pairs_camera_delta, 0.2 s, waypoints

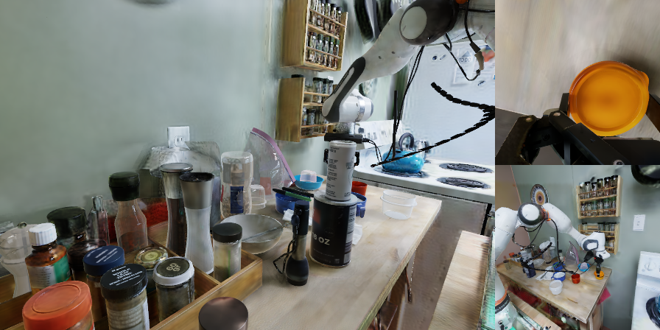R 396 36 1120, -2 98 22, -87 -12 47, 78. Camera 313, 2 -98 -22

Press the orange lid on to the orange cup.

position x=-1 y=+2 z=+6 rotation rx=+0.2 ry=-0.1 rz=+0.1 grip=-23
